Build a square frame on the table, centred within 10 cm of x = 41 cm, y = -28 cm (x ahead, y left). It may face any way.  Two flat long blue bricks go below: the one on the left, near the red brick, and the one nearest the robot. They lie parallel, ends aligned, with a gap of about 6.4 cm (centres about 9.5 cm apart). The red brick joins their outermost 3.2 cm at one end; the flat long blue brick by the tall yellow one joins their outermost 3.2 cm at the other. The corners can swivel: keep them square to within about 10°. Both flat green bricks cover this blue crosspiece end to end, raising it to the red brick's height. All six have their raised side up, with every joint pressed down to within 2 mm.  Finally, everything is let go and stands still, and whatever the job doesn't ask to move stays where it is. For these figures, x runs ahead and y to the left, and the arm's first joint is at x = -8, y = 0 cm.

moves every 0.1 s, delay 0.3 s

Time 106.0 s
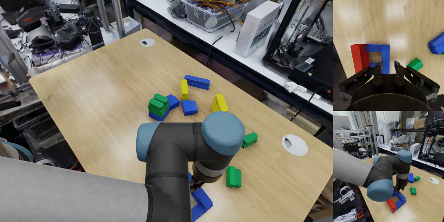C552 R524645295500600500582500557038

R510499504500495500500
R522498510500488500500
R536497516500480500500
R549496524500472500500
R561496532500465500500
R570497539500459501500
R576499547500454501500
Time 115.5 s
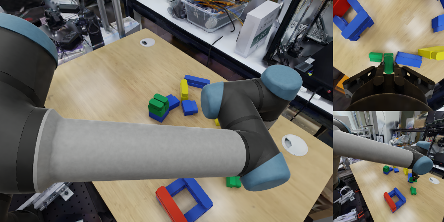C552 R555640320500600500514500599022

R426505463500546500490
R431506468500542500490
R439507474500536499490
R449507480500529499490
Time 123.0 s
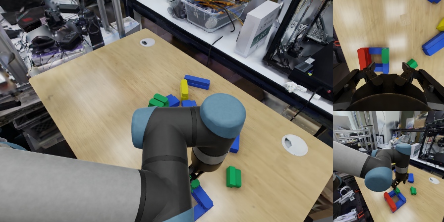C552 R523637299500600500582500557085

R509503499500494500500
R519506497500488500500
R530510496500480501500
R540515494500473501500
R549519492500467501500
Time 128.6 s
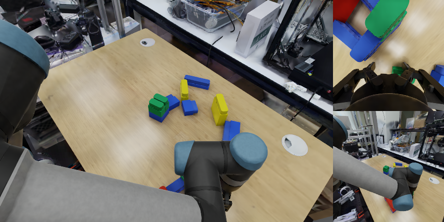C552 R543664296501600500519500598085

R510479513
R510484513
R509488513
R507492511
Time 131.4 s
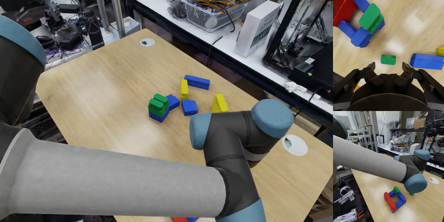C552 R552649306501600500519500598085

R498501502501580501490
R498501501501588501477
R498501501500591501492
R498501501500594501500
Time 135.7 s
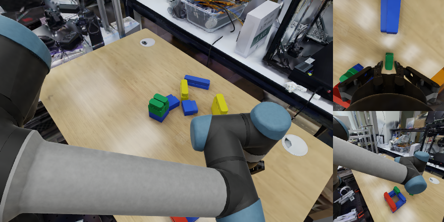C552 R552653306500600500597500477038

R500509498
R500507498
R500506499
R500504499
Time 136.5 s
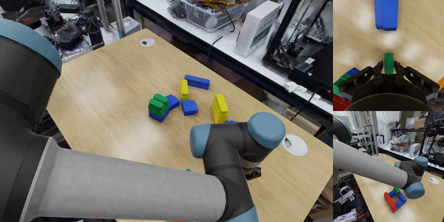C552 R552659305499600500596500472038

R501498500
R501498500
R501498501
R501498501
R500498501
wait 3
R500499500500500499462
R500499500500500499462
R500499500500500500462
hold
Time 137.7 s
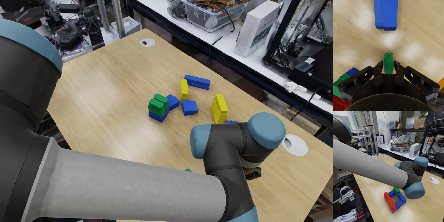C552 R552659305500600500596500472038

R499500500500500500473
R499501500500500500477
R499501500500500500477
R499501500500500500477
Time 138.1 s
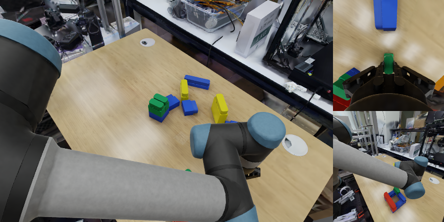C552 R552659305500600500596500472023

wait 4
R500485500
R500470500
R492456494
R484445487
R485454487
R488467489
R492481493
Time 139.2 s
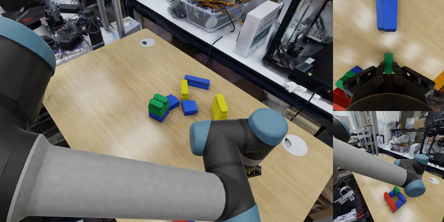C552 R551654305500600500596500472023

R496490496
R498496498
hold
R501503500
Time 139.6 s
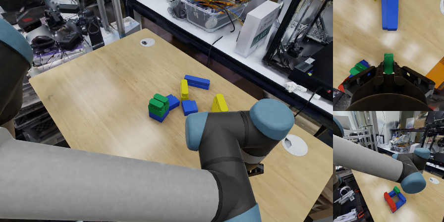C552 R548644302500600500596500472023

R502504501
R502504501
R502504501
R502503501
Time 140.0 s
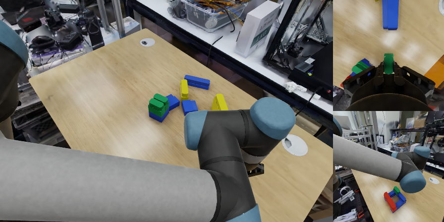C552 R548643302500600500596500472023

R502502501
R502501501
hold
hold
hold
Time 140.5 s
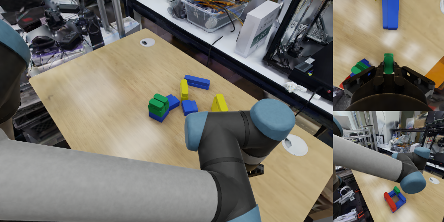C552 R548644302500600500596500472023

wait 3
R498499499
R496499496500495500490
R492498492500490500490
R486497487500483500490
R481496483500476500490
R476496479500470500490
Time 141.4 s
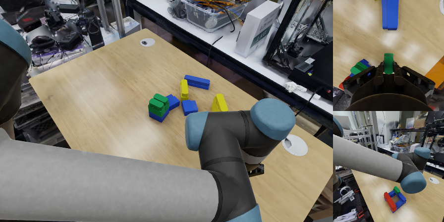C552 R548644302500600500596500473023

R471496476500465500490
R468496474500462500490
R466496473500460500490
R465497474500459500490
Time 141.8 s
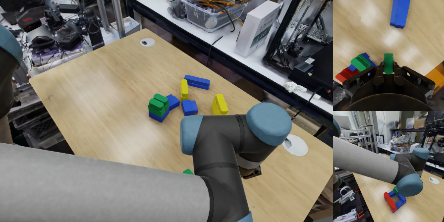C552 R544643298500600500600500490023

R465497475500460500490
R467498477500463500490
R470499480500467500490
R474499484500473500490
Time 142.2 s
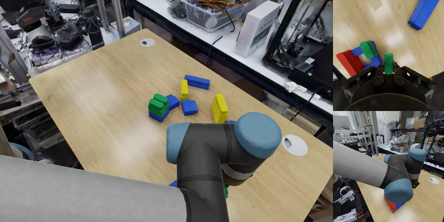C552 R537643292500600500597500523023

R480499488500480500490
R486499492500487500490
R491499495500492500490
R494499497500496500490
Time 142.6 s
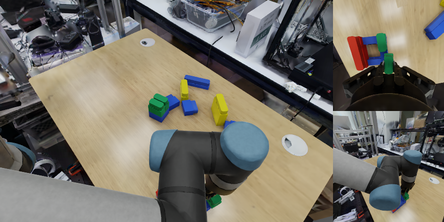C552 R531643287500600500587500549023

R496500498
R497500499
hold
hold
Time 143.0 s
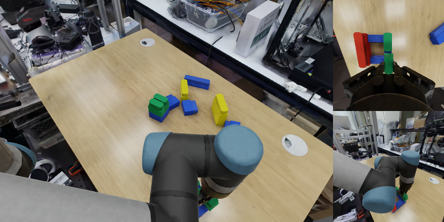C552 R528642286500600500583500556023

hold
hold
hold
hold
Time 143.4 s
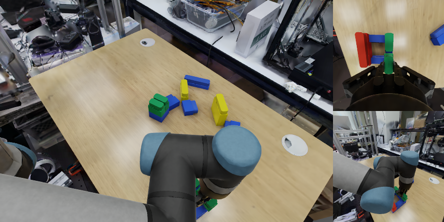C552 R528642286500600500582500557023

R500501501
R500501502
R499502503
R498503503
R498503503
R497504503
R498503503
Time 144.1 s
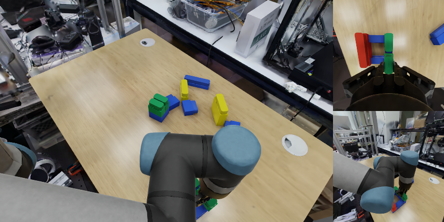C552 R528642286500600500583500556023

R498504502
R498504502
R499505501
R499505501
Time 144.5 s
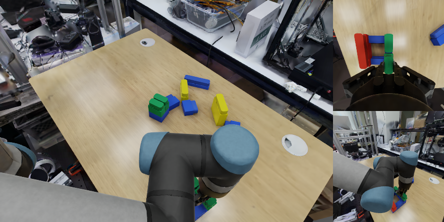C552 R527643286500600500583500556023

R499506501
R499507501
R498507501
R498507501
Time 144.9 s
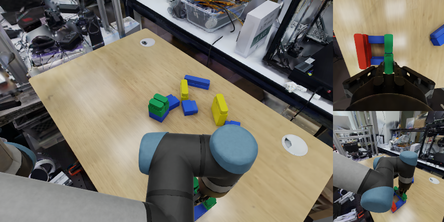C552 R527643286501600500583499556023

R498507501
R499508501
R499508501
R499508501
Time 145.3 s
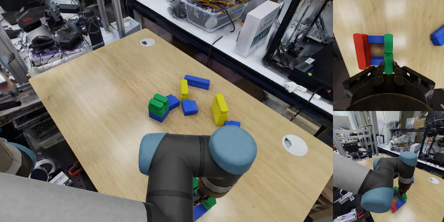C552 R527644287501600500583499556023

R499508501
R498508501
R498508500
R498508500
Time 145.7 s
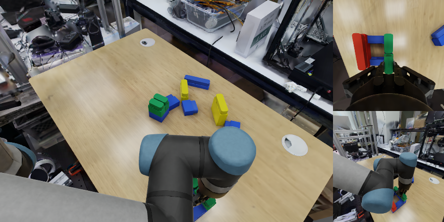C552 R527645287501600500583499556023

R499508500
R499507500
R499507500
R499507500
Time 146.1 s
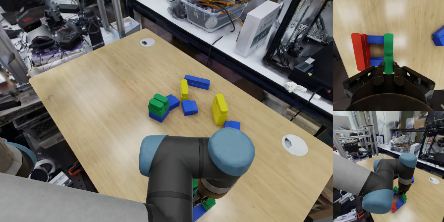C552 R527646287501600500583499556023

R499508500
R499508500
R498508500
R498508500
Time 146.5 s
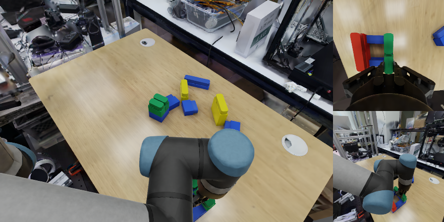C552 R527647287501600500583499556023

R498508500
R499508500
R499508500
R499508500
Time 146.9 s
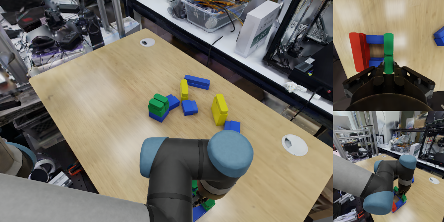C552 R527648287501600500583499556023

R498508500
R498508500
R498508500
R498508500
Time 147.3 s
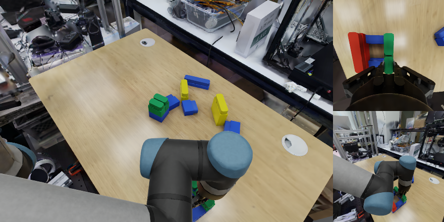C552 R527649287501600500583499556023

R500500500500500500490
hold
hold
hold
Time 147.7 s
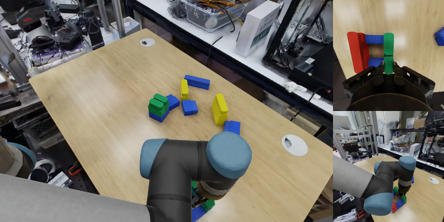C552 R527649287501600500583499556023

R500500500500500501522
R499500500500500502522
R499490500500500502522
R500479500500500502522
R500457500500500501520
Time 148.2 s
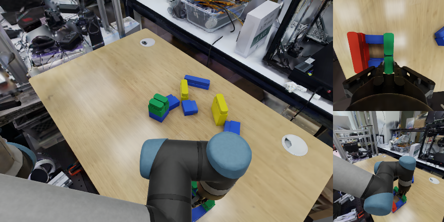C552 R527649287501600500583499556023

R501438500500500500505
R501445500
R500458500
R500474500
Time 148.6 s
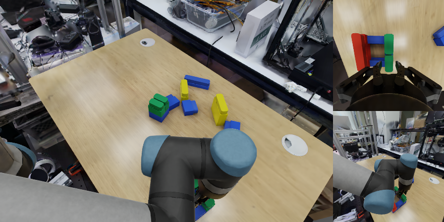C552 R527645287499600500583500556045

R500485500
R501492500
R501495500
R501497500
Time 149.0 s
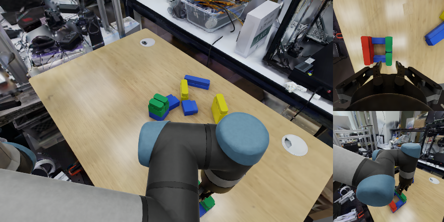C552 R527634287500600500583500556045

hold
hold
hold
hold
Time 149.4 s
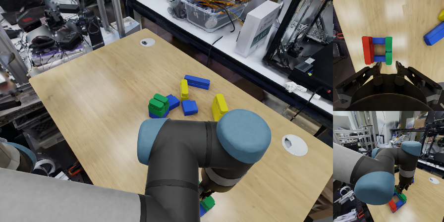C552 R527633287500600500583500556045

hold
hold
hold
hold
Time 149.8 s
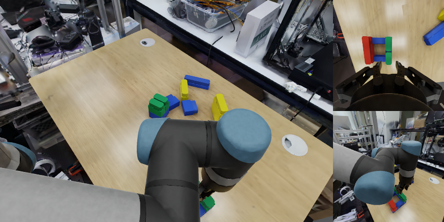C552 R527632287500600500583500556045

hold
hold
hold
hold
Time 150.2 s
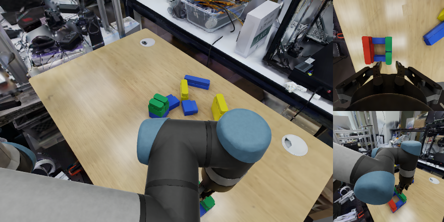C552 R527632287500600500583500556045

hold
hold
hold
hold
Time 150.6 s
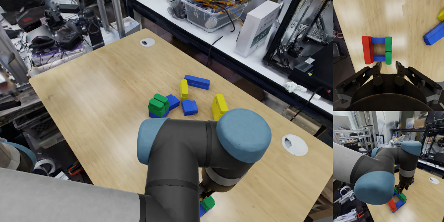C552 R528632287500600500583500556045

done
